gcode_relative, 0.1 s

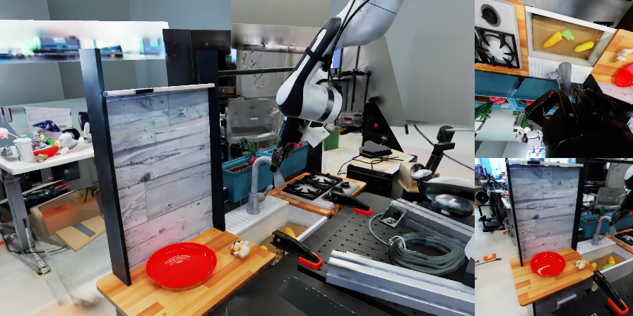R 617 -217 292, 37 8 -93, -24 97 -1, 20. Camera 34 590 635, 65 -70 -30, -73 -68 0

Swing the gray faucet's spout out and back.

G91 G1 X0.9 Y-1.9 Z0.0 A0.0 B0.0 C1.9 S0.0
